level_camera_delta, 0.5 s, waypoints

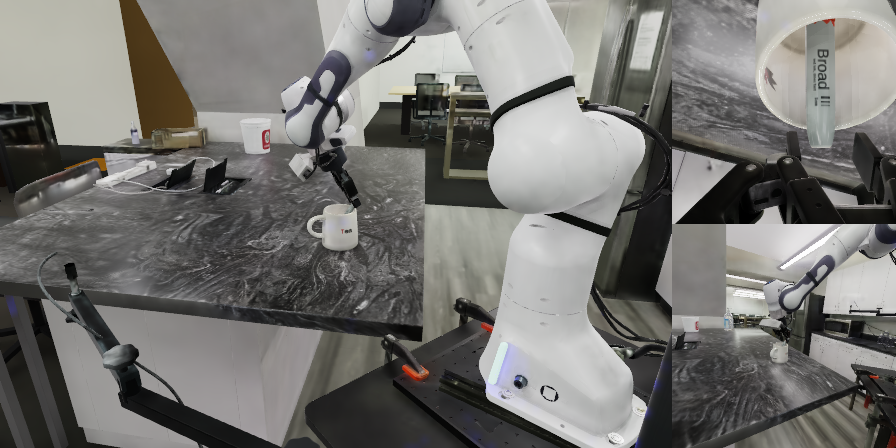R 48 398 1153, 44 89 11, -26 0 97, 41. Camera 524, 0 38 93, 100 0 0

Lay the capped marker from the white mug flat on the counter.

R499505497500500504499
